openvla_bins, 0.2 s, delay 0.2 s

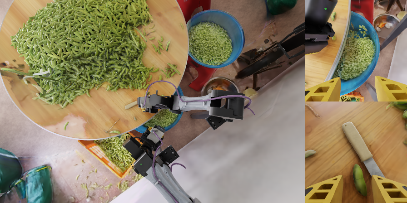R -53 18 934, -74 6 66, 2 -99 11, 32. L 16 157 845, 35 -49 80, 85 52 -5, 40. Camera 958, 0 -10 -99

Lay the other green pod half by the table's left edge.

128 128 129 127 129 128 88 128 128 128 128 128 128 108
